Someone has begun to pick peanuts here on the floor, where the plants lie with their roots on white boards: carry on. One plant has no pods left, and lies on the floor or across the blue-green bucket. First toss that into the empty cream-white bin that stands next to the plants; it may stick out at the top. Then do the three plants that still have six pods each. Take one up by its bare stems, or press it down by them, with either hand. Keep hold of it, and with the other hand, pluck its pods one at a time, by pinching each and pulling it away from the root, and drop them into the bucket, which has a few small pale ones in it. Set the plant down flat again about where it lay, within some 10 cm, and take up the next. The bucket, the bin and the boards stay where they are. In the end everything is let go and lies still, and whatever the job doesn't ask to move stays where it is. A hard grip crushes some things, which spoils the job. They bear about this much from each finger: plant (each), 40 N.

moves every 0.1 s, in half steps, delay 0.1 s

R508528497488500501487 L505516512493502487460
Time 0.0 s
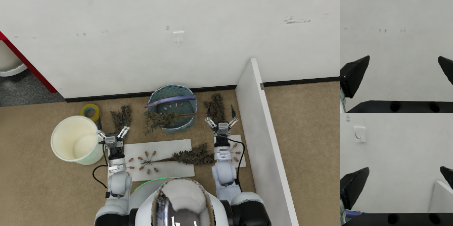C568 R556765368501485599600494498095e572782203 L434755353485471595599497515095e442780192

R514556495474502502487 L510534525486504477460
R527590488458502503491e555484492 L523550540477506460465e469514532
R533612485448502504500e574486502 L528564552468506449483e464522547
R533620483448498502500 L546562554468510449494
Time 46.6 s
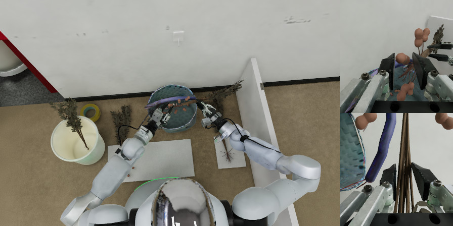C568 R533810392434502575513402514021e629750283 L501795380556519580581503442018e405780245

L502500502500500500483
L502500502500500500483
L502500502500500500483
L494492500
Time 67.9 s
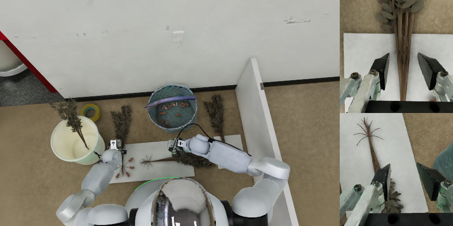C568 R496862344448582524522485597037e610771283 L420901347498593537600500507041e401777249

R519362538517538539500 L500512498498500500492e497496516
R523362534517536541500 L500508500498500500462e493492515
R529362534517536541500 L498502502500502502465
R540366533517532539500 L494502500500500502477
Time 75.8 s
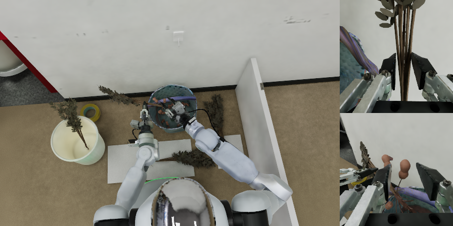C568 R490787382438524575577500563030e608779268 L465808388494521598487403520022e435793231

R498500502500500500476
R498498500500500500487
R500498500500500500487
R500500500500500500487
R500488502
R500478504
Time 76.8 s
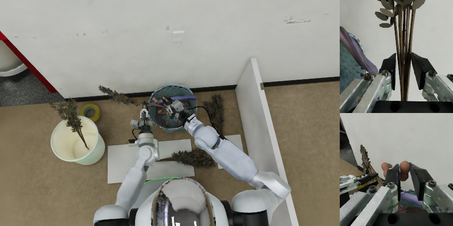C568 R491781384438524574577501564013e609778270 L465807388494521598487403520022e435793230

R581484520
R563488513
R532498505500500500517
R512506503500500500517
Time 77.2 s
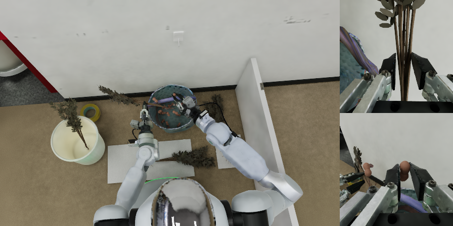C568 R504779387439524575577500563014e615773268 L465808388494521598487403520022e435793230

R502508498500500500514
R502506498500500500505
hold
hold
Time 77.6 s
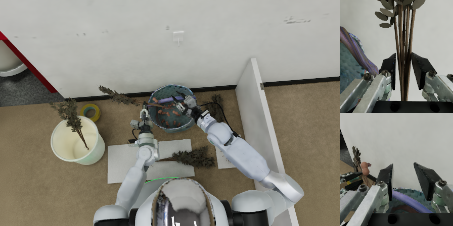C568 R503779387438524575577500564029e616773267 L465808388494521598487403520022e435793230

hold
hold
hold
hold
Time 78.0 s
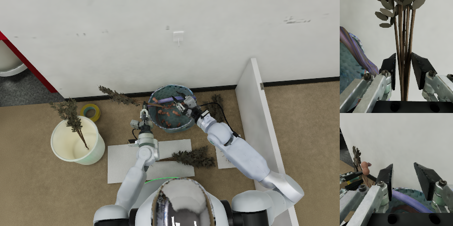C568 R503780387438524575577500564029e616773267 L465808388494521598487403520022e435793230

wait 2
R479510492500500500506
R457518485500500500506
R420532472498498500505
R399542464
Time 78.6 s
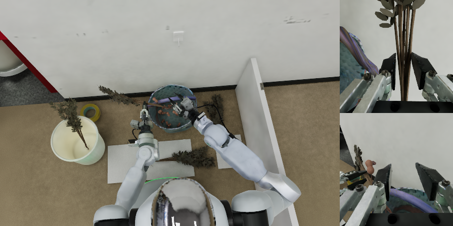C568 R497783384439524576578499563035e611777268 L465808388494521598487403520022e435793230

R403536478
R420528498
R448518522
R462512529
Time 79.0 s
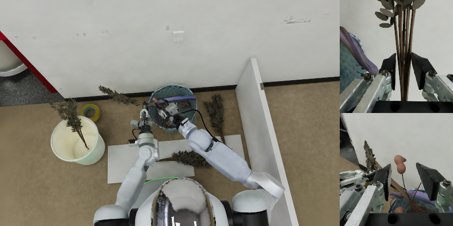C568 R482790382438524575577500564035e601782270 L465808388494521598487403520022e435793230

R482502523500500500464
R491496509500500500464
R496496502500500500476
R498496502500500502485
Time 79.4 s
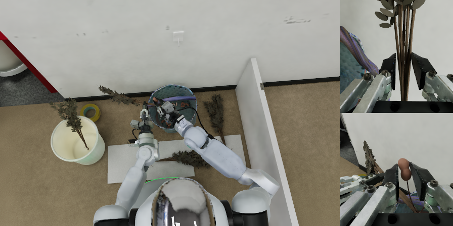C568 R478791385438525575577499564016e597783273 L465808388494521598487403520022e435793231

R498496502500500502485
R498498502500500500485
R492490505
R485482509
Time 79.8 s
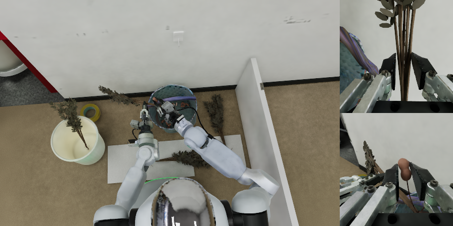C568 R478791386438525575577500564016e597783274 L465808388494521598487403520022e435793231

R481478509
R479480508
R537488495
R594494481
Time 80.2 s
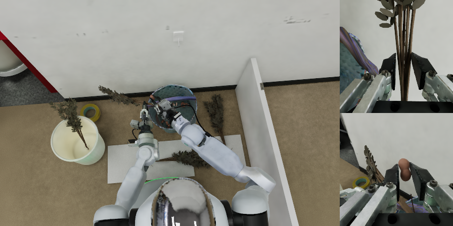C568 R476787387438525574577500564015e596783275 L465808388494521598487403520022e435793231

R636502475
R645508469
R628542482 L496498500
R609572496
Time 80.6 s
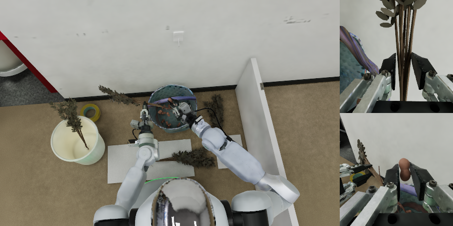C568 R503788382437523575577500564014e615775264 L465808388494521598487403520022e435793231

R574590506
R547582512
R518548505498500500516
R506528500498500500516
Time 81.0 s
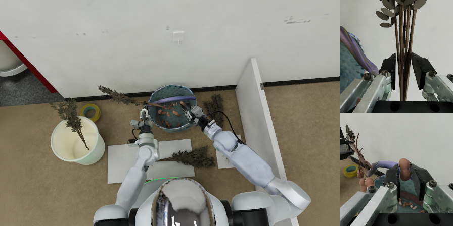C568 R513801384438524575577500564015e620771259 L465807388494521598487403520022e435793231

R498510498500500500514
R498504498500500500505
hold
hold
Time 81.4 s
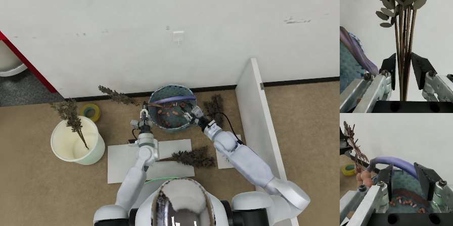C568 R513803384438524575577500564029e620771259 L465808388494521598487403520022e435793230

hold
hold
hold
hold
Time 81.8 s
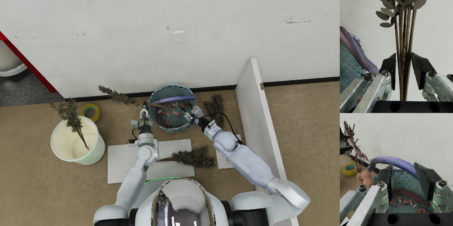C568 R513803384438524575577500564029e620771258 L465808388494521598487403520022e435793230

R508502477500500500506
R516504453500500500506
R499510436
R475510430
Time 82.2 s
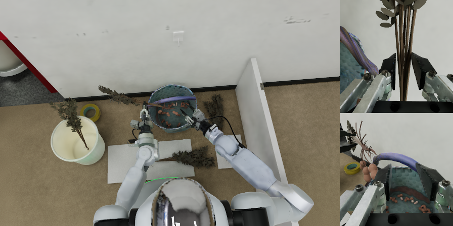C568 R515804378438524575577500563034e622770256 L465808388494521598487403520022e435793230

R451512454
R443514485
R453512516
R467510532
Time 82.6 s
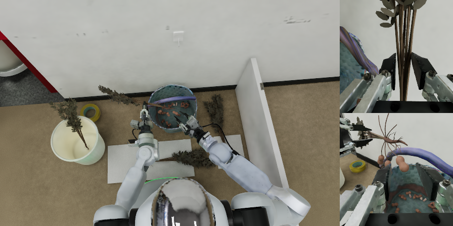C568 R506806371438524575577500564035e619772253 L465808388494521598487403520022e435793230

R484506523502500500465
R495502508502500500465
R500500500500500500477
R500500500500500500483
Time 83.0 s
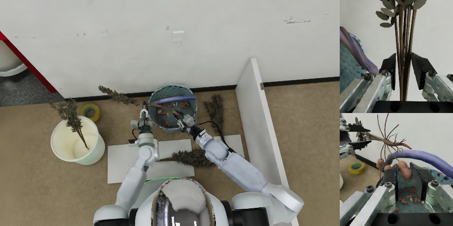C568 R503807374438524575577500564017e616775255 L465808388494521598487403520022e435793230

R500500502500500500483
R500500502500500500483
R510504497
R519508493
R527512490
R529512490
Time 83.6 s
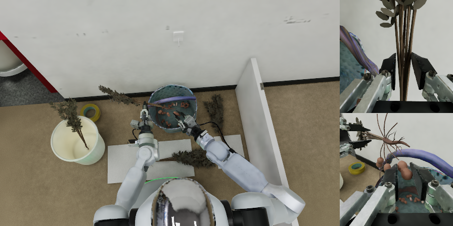C568 R505808374438523575577500564017e617775255 L465808388494521598487403520022e435793230

R522510528
R515508563
R512504555502500498514
R508506523500500498513e488510505
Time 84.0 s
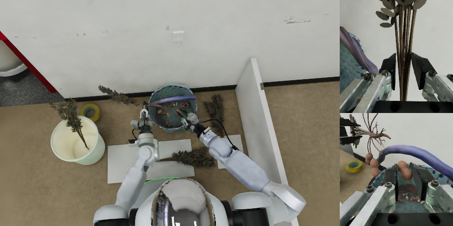C568 R509810380438524575577500564018e617775257 L465807388494521598487403520022e435793230

R502506504500500500511e491508493
hold
hold
hold
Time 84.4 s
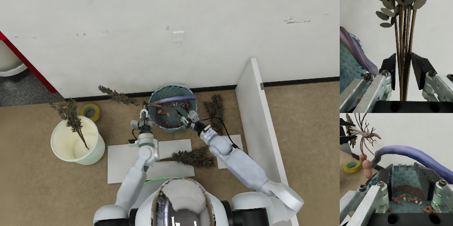C568 R509811381438524575577500564029e615775257 L465808388494521598487403520022e435793230

hold
hold
R480504478500500500506
R459510457500500500506
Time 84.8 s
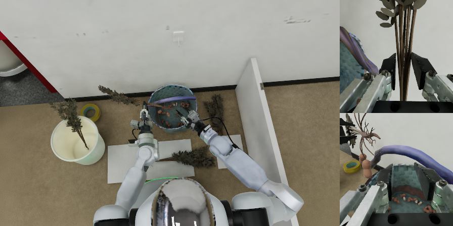C568 R509811380439524575577499563031e614776256 L465808388494521598487403520022e435793230

R436516447
R429520456
R441516489
R454514518
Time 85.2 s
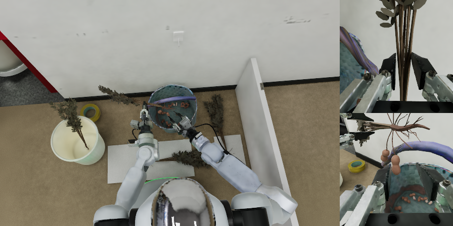C568 R498814373438524575577500564035e610780255 L465808388494521598487403520022e435793230

R480506525500502498465
R493500509500500498465
R498500500500500500476
R500500500500500500488
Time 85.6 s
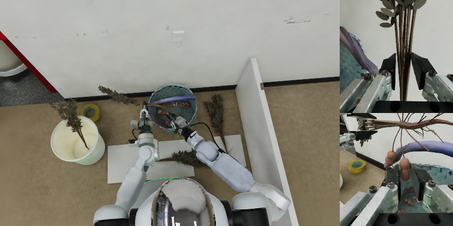C568 R494815376438524575577500564013e606782257 L465808388494521598487403520022e435793230

R500500500500500500488
R500498502500500500488
R502510498
R506520494
R511528493
R513534491
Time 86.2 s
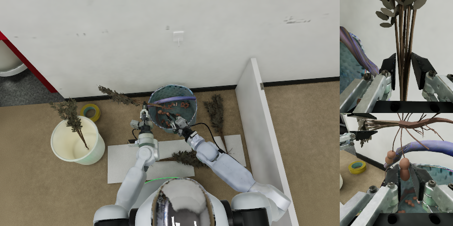C568 R494817375438523575577500564013e607782257 L465808388494521598487403520022e435793230

R538522507
R560500525
R566490533
R550488528
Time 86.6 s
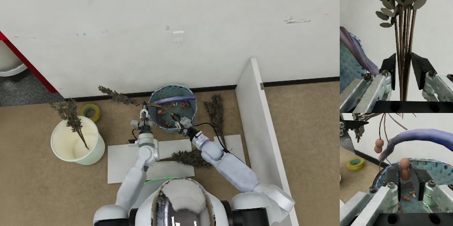C568 R502819377438524575577500564013e609780256 L465808388494521598487403520022e435793230

R525498514500500500518e504498496
R511506507500500500518e494504494
R502508500500500500515
R500504498
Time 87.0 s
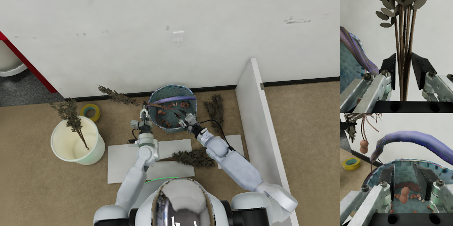C568 R506819380438524575577500564027e611779256 L465808388494521598487403520022e435793230

hold
hold
hold
hold
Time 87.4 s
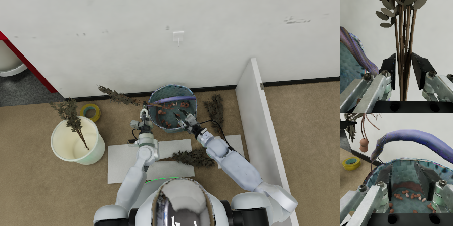C568 R506819380438524575577500564029e611779256 L465808388494521598487403520022e435793230

R478496494500500500506
R457492489500500500506
R421484478
R404476474
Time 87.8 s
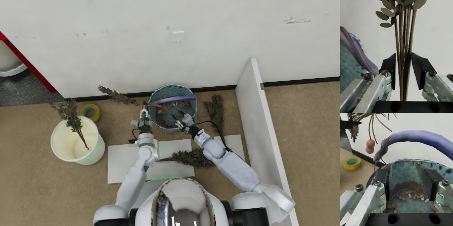C568 R501819378439525575577499563034e608781256 L465808388494521598487403520022e435793230

R409480489
R427490508
R454502526
R468508530
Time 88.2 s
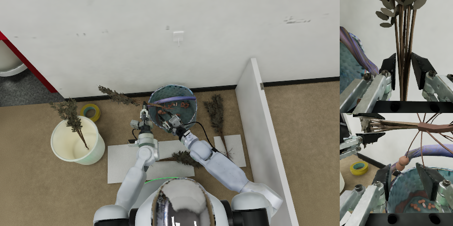C568 R484816378438524575577500564035e598786259 L465808388494521598487403520022e435793230

R486506521500500500465
R495502508500500500465
R500500502500500500477
R498500502500500500484
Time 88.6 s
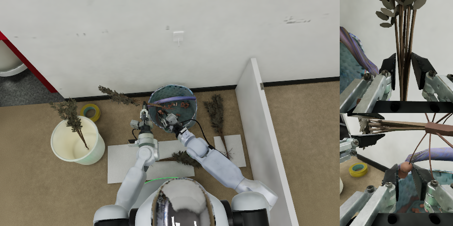C568 R482817380438524575577500564016e595787262 L465808388494521598487403520022e435793230

R498500502500500500484
R498500500500500500484
R494510500
R490520501
R488526501
R488526499500500500485
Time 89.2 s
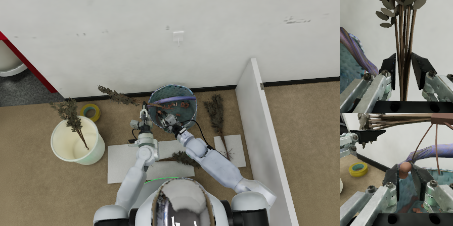C568 R481820381438524575577500564015e595787262 L465808388494521598487403520022e435793230

R532506499500500500485
R576490498500500498485
R612478501e571470463
R615474497e571466459
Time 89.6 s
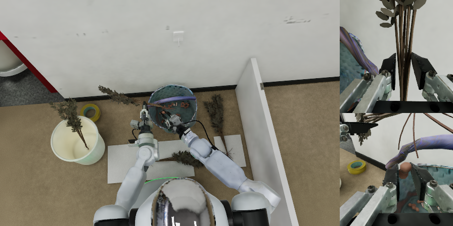C568 R492820380438524574577500564013e601785259 L465807388494521598487403520022e435793230

R592476499500502500487
R566484499500502500487
R530496496500500500517
R512506499500500500517
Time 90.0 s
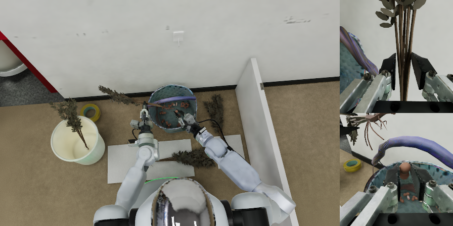C568 R505816380438524575577500564014e609780255 L465807388494521598487403520022e435793230

R502506498500500500514
R502506498500500500505
R500504498
R500504498
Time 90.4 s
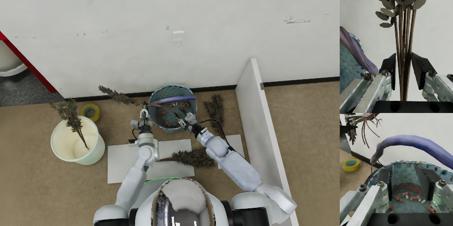C568 R506817380438524575577500564029e610780255 L465807388494521598487403520022e435793230

R500502496
R500502498
hold
hold
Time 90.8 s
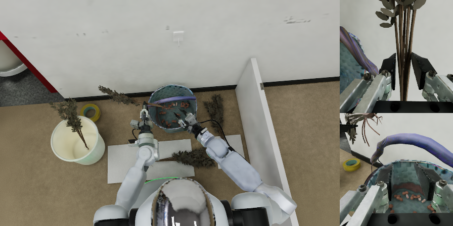C568 R506817380438524575577500564029e610780254 L465807388494521598487403520022e434793230

hold
R508486499492502495540 L473500488494510504490
R516470495485504489540 L446498474489522507490
R522446496485504487540 L409512453484532521490
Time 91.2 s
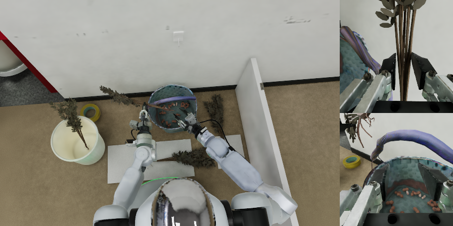C568 R507817379440530574578501563050e611779255 L463809386500525597489404525022e428790229

R522440496485504487533 L405536438479542532490
R524438498485504487522 L419572435474540546490
R524438498483504487511 L439592439476538552490
R526436500483506485500 L457604440474540552490
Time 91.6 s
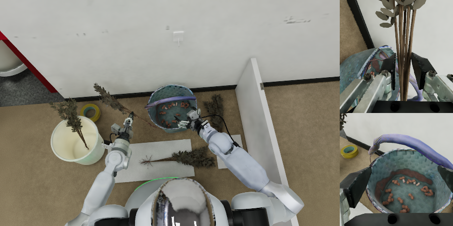C568 R512809377446546570580501560091e616775258 L447819375517542589522410538022e403776223

R524434500485506485500e541448571 L453612438472538554490e443450512
R518440501487504489500e569406598 L454608444474538552490e458462519
R520454502491500485500 L454610448474540548490
R512472501497498490500 L450614452474542548490
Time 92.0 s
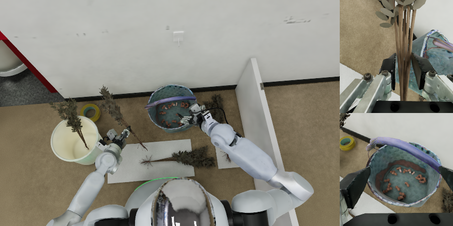C568 R518799376455561565583502556092e624764271 L438844361521568571568438539022e390766227

R502486502e523452534 L447618456474542548490
R500500500e520460526 L449622460472542546490
R504500502 L449624464470542544490
L448626470473540542490
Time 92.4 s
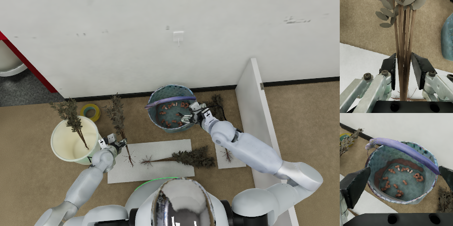C568 R518797376455562564582500557092e628755277 L429866352515584552592469524022e388764236

Re513470517 L454628472475538540490
Re516462523 L465622481483522533490
R506500500 L474614494492506523490
L488586497497500512490
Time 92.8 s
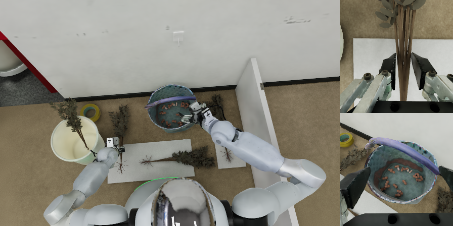C568 R518797376455562565582500557092e630751279 L420891348501593538600497506022e393769247

Re511466519 L494562498
Re512460523 L494532502500500502522e508504521
L496514500500500502522e499496516
L496502502500500500518
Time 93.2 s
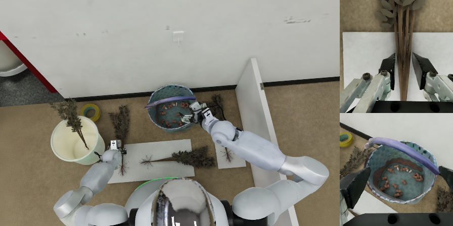C568 R518797376455562565582500557092e631748281 L420902347498593537600500506030e398774252

L494502500500500500506
L494500500
L498500498
hold
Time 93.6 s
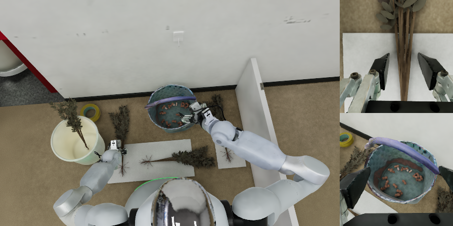C568 R518797376455562565582500557092e631747282 L419902347498593537600500506041e398773253

hold
hold
hold
L500474494
L501450490
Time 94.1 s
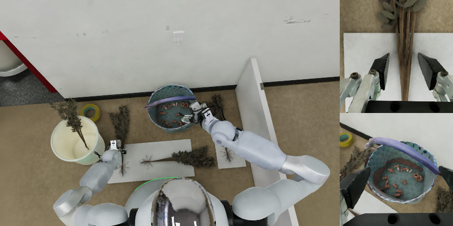C568 R518797376455562565582500557092e631746282 L419900347497593537600501506041e396771251

L505410484504500500529
L512382477508502499529
L518378471514506497520
L518386469518506499506
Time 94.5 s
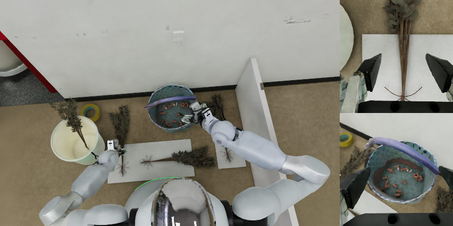C568 R518797376455562565582500557092e631746282 L419879343497590542600501505068e387763243

L518418471514506499500
L518444479510504499500
L507472489
L504492494
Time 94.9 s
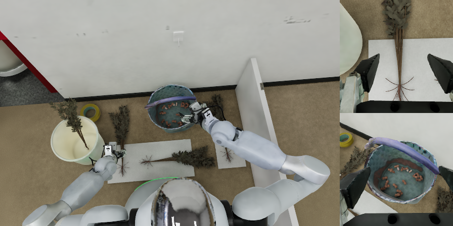C568 R518797376455562565582500557092e631746282 L421867340498587549600501503069e381754237

hold
hold
hold
hold
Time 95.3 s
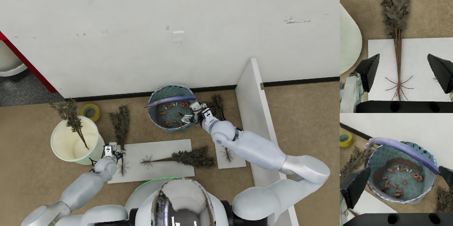C568 R518797376455562565582500557092e631746282 L421867339498587549600501503069e380753236

hold
hold
hold
hold
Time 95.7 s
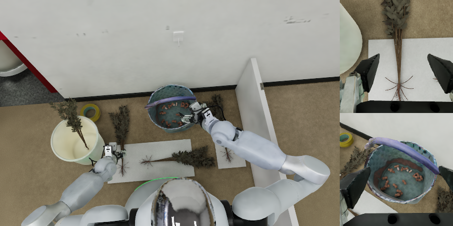C568 R518797376455562565582500557092e631746282 L421867339498587549600501503069e380753236

hold
hold
hold
hold
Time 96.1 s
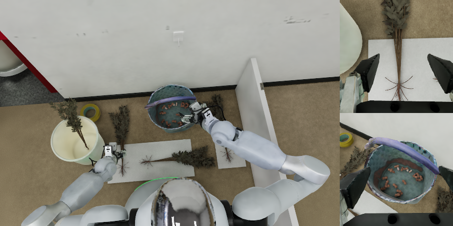C568 R518797376455562565582500557092e631746282 L421867339498587549600501503069e380753236

done
